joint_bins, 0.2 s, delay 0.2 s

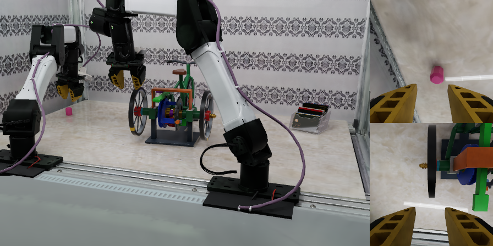R joints 69 122 125 -83 17 62, 205 90 186, 33 5 -94, 10 -99 -1, 36. L joints 17 149 147 -82 -6 29, 488 472 67, 6 14 -99, -19 -97 -15, 36. Camera -865 -412 398, 92 29 -27, 30 -95 1

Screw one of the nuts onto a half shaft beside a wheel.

128 128 128 128 128 128 97 128 127 127 128 128 128 97
